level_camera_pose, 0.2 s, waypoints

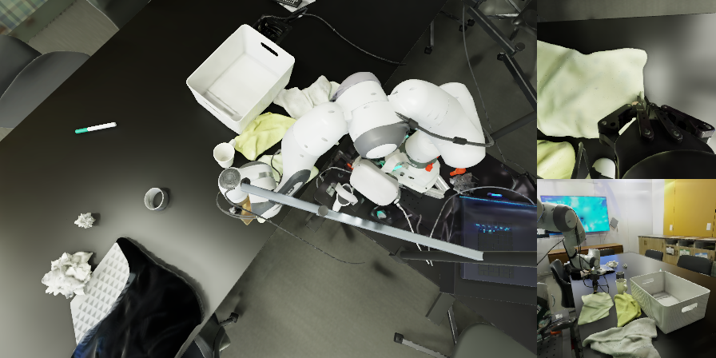R -97 1160 172, 5 99 -10, -68 -4 -73, 9. Camera 1177, 0 97 24, 100 0 0
R476790293505599490432496427009

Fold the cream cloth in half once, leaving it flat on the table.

R480776296495598480434482427000
